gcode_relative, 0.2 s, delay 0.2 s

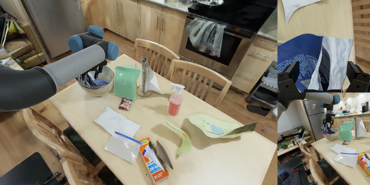R 638 375 237, -33 9 -94, -92 19 34, 68. Camera 298 -327 917, 49 45 -75, 67 -74 0

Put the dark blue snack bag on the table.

G91 G1 X-0.4 Y0.4 Z0.2 A0.0 B0.0 C0.0 S0.7
